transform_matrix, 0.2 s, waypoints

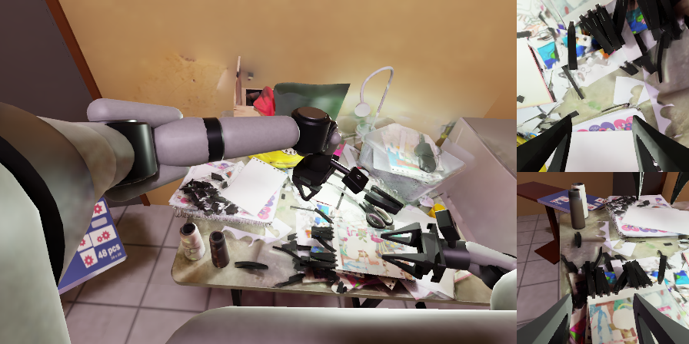R 347 -222 126, 27 93 -25, 96 -28 -1, 50. L 479 -71 154, -1 0 -100, -81 59 0, 49. Base. Camera 64 58 618, 72 0 -70, 1 -100 1
right matrix: 0.075 0.961 0.266 0.347 0.237 -0.276 0.932 -0.222 0.969 -0.007 -0.248 0.126; gripper: 0.050
left matrix: -0.585 -0.811 -0.007 0.479 -0.811 0.585 -0.005 -0.071 0.008 0.003 -1.000 0.154; gripper: 0.049
base: 0.000 0.000 0.000

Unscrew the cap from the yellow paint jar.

right matrix: 0.076 0.961 0.265 0.346 0.238 -0.275 0.932 -0.222 0.968 -0.008 -0.249 0.126
left gripper: 0.050
base: 0.006 -0.008 -0.018
